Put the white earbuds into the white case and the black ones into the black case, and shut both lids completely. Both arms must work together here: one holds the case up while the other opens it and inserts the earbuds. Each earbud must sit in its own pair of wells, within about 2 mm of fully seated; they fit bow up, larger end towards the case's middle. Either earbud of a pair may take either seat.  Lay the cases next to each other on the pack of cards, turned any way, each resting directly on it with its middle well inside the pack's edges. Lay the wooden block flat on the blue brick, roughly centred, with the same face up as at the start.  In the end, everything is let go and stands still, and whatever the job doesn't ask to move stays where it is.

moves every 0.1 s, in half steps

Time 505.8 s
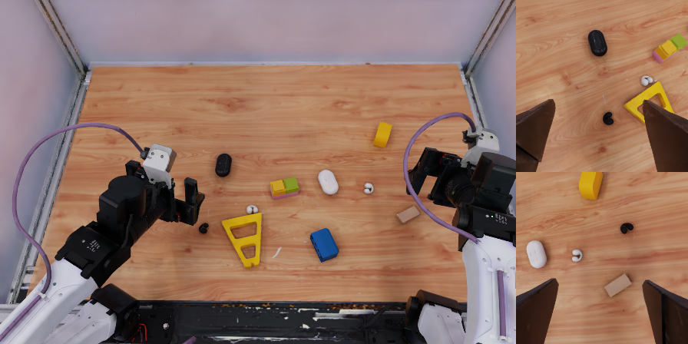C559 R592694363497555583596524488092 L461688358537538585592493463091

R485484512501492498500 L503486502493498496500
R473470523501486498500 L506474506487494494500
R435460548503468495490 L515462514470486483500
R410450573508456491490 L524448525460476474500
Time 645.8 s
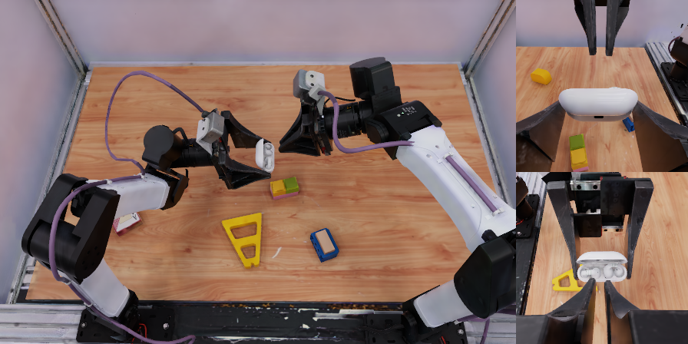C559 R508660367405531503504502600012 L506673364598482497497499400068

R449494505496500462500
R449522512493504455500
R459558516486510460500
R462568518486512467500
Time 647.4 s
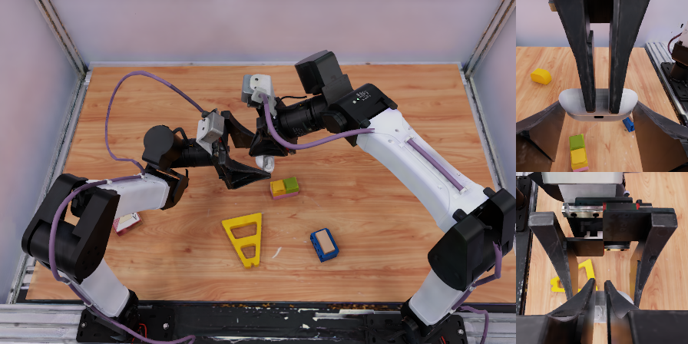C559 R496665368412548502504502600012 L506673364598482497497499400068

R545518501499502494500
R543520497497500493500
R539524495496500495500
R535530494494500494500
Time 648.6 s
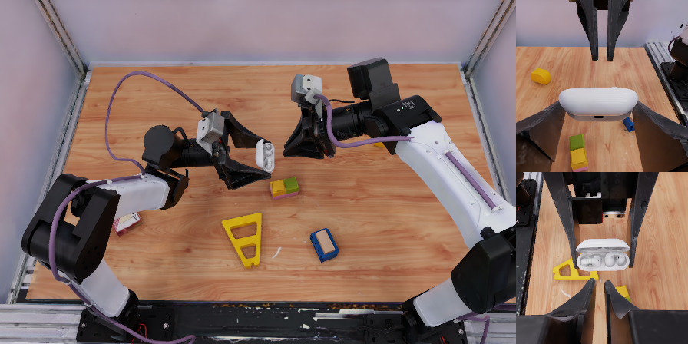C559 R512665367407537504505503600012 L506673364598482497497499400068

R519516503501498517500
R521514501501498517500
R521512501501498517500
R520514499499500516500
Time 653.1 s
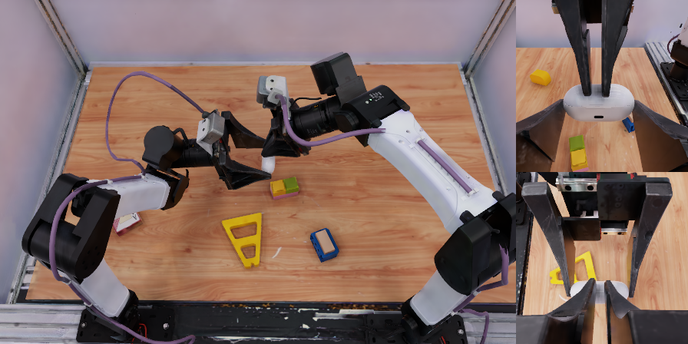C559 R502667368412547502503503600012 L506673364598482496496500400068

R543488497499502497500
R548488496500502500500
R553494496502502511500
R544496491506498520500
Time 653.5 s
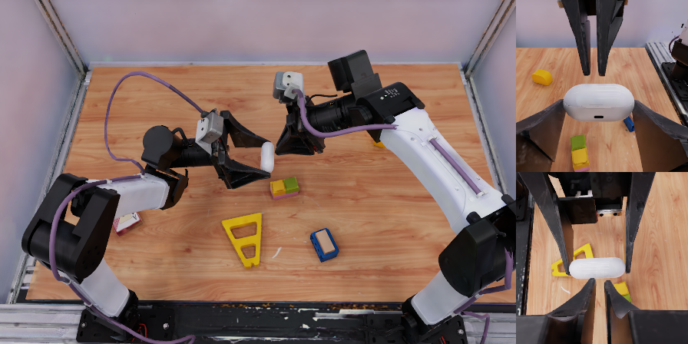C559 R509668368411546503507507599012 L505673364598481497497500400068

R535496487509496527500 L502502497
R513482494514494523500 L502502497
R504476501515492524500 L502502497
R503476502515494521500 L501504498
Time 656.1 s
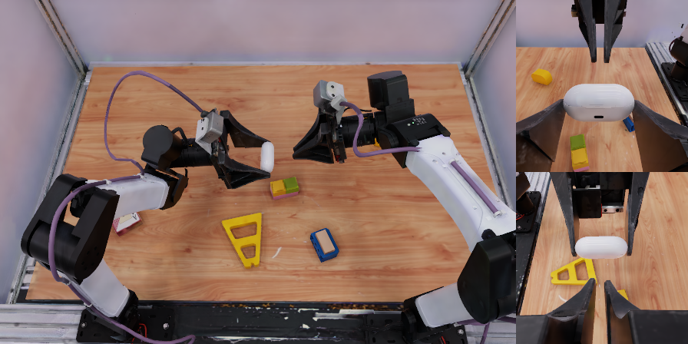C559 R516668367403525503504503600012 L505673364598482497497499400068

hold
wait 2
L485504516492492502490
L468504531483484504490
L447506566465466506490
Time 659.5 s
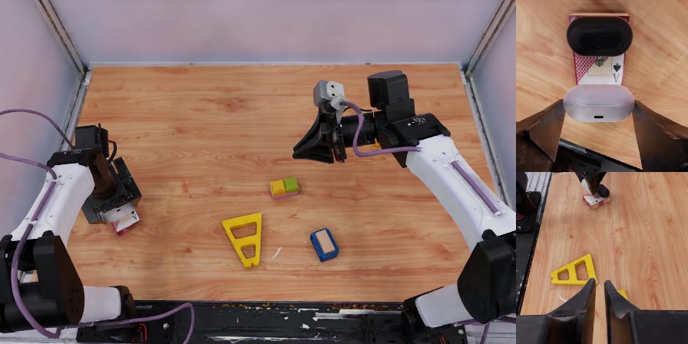C559 R516668367403525503504503600012 L420713357481594528585502552068

hold
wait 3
L496516507
L492528512
L492536516
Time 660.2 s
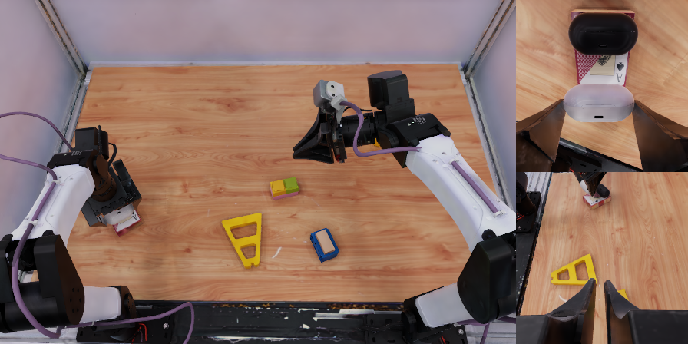C559 R516668367403525503504503600012 L419715356481594527585502553068

L493536522
L496532524
L497528522506504499490
L497524522506504499490
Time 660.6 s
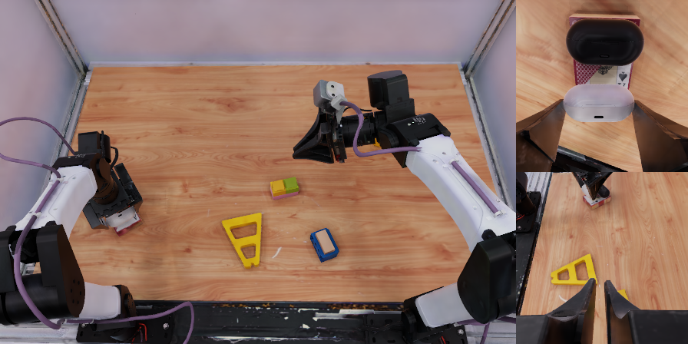C559 R516668367403525503504503600012 L419719356480595526584503554068

L497518519
L500518519503504499490
L501520517503506499490
L502524516503506499490
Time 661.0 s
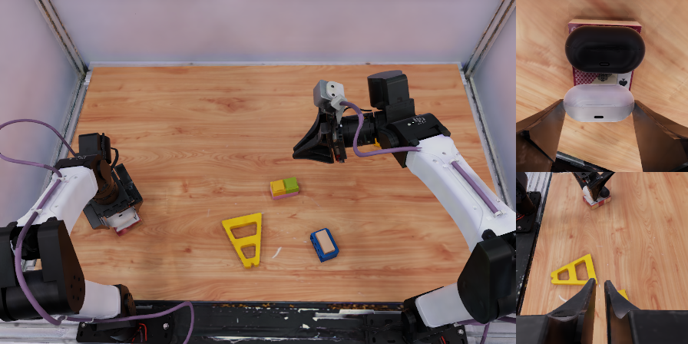C559 R516668367403525503504503600012 L418721357480594526584502555068

L501520513503506499490
L502512516503506499490
L501506517504506501490
L502506516503506499490
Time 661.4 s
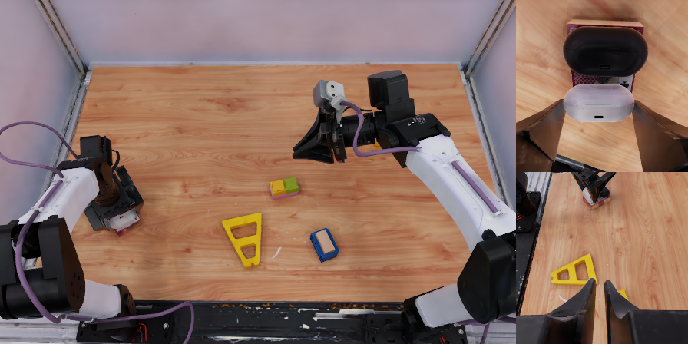C559 R516668367403525503504503600012 L418723357480594526584502555068

L502506516503506499490
L501506513503506499490
L501504513
L503502509
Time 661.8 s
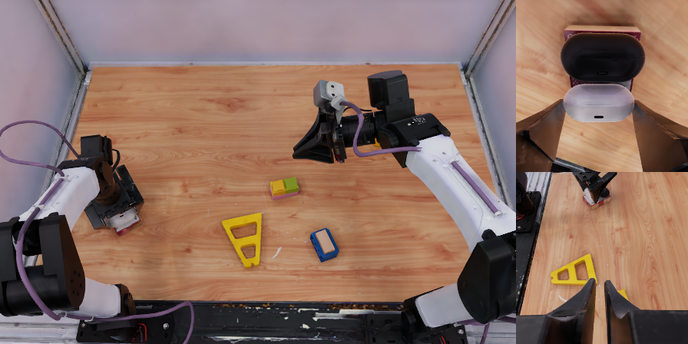C559 R516668367403525503504503600012 L418723358480594527585502553068

L503500507
L503500502
L504500501
hold
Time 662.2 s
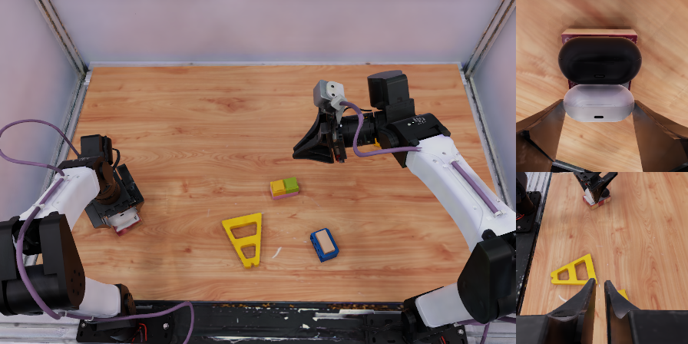C559 R516668367403525503504503600012 L418723359481594528585502552068

hold
hold
hold
L500498500500498500514
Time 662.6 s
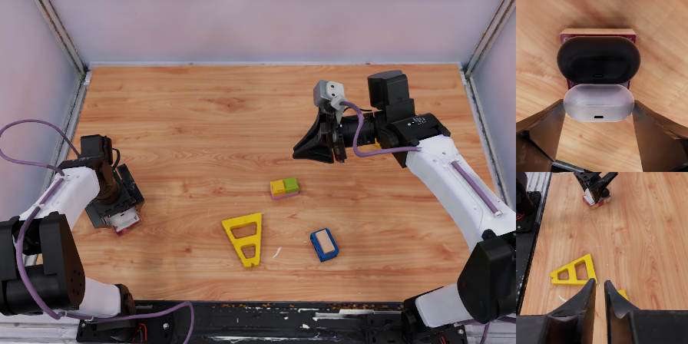C559 R516668367403525503504503600012 L418723359481594528585502552068

L500498500500498500513
L500498500500498500512
hold
L500470500
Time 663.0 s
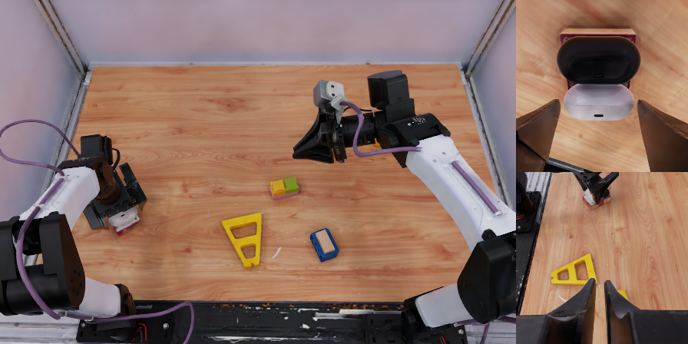C559 R516668367403525503504503600012 L418723359481594528585502552080

L498444499
L499418502
L498398503
L488402514
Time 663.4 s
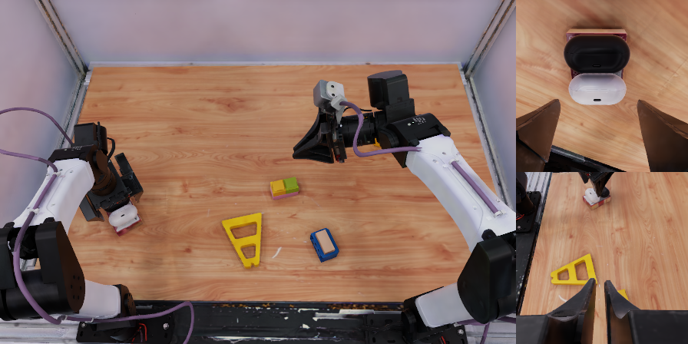C559 R516668367403525503504503600012 L418713361481594530585501552080

L479414522
L480446516
L486474503491500499500
L497496486489502498500
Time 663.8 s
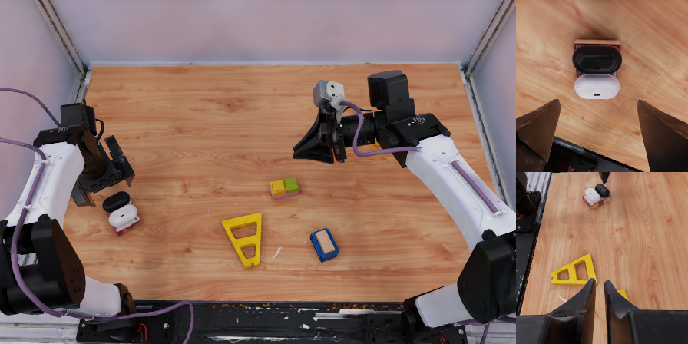C559 R516668367403525503504503600012 L416705365480593530584501554080

L500496486491504499500
L498492492
L498492496
L497492498
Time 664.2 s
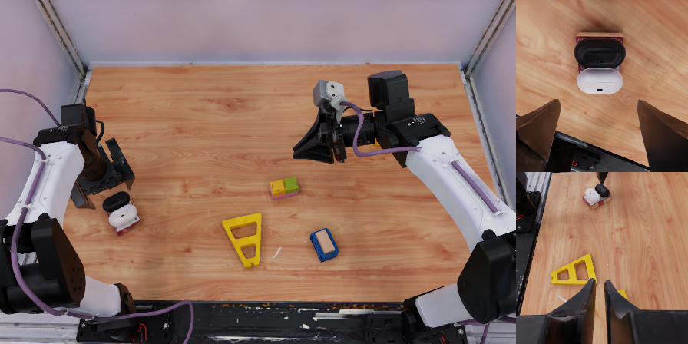C559 R516668367403525503504503600012 L416705363481594528585502553080

L497494501
hold
hold
hold
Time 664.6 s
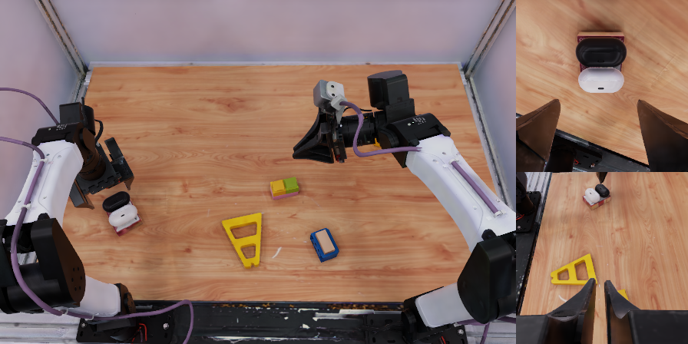C559 R516668367403525503504503600012 L415705363481594527585502552080

hold
hold
R500500500499500502540
R500500500499500502540
R500500500500500500540
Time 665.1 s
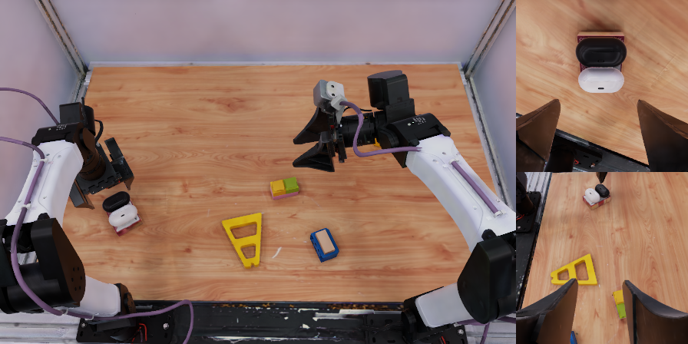C559 R516668367403525503504503600052 L415705363481594527585502552080

R500500500500500500540
R500500500500500500538
R500500500500500500523
hold
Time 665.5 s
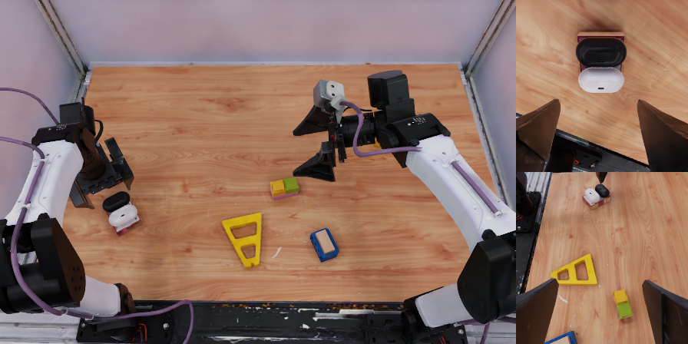C559 R516668367403525503504503600091 L415705363481594527585502552080

hold
hold
hold
hold
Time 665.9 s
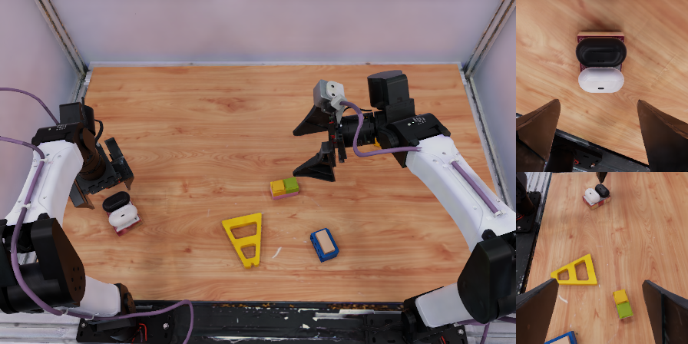C559 R516668367403525503504503600091 L415705363481594527585502552080

hold
hold
hold
hold
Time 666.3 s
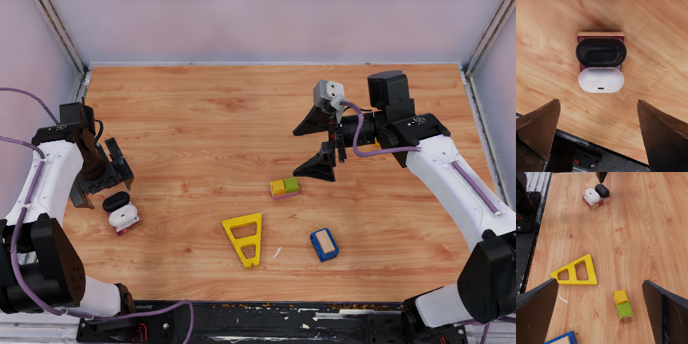C559 R516668367403525503504503600091 L415705363481594527585502552080

hold
hold
hold
hold
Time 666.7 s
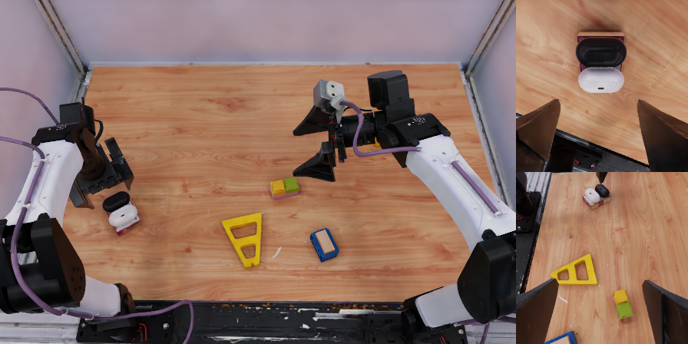C559 R516668367403525503504503600091 L415705363481594527585502552080

done
